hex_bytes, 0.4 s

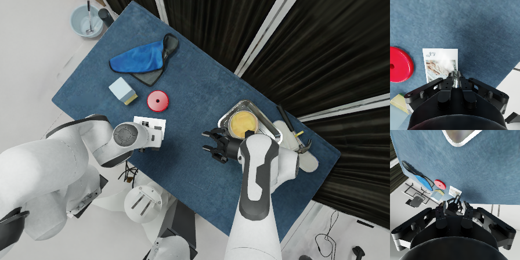R 58 871 3, -76 61 22, 7 43 -90, 46. L -194 1013 21, 0 100 0, -11 0 -99, 9. Camera 1035, 2 100 5, 100 -2 0

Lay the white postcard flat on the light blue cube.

4FF793B69833515A6E4B87F966350C800800800FEF
